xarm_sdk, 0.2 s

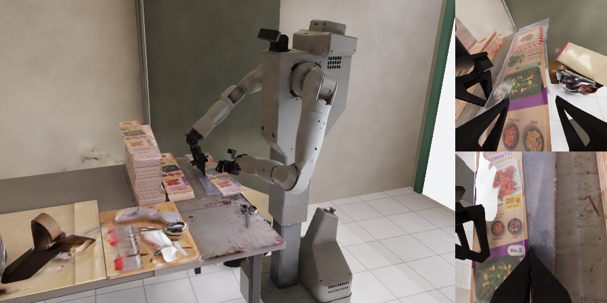R 383 -272 18, -18 52 -84, 98 -2 -22, 0. L 274 -271 25, 28 -82 -50, -93 -10 -35, 80. Camera 981 1690 899, -33 -88 -34, -94 35 0
right.set_servo_cartesian([383.2, -272.0, 18.3, -165.4, -30.2, 81.3])
right.set_gripper_position(0)
left.set_servo_cartesian([274.1, -271.4, 25.5, -145.1, -52.2, -112.5])
left.set_gripper_position(755)

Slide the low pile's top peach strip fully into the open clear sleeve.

right.set_servo_cartesian([408.5, -268.5, 24.2, -167.0, -30.9, 81.6])
left.set_servo_cartesian([251.0, -273.3, 34.2, -147.5, -52.5, -112.1])
left.set_gripper_position(754)
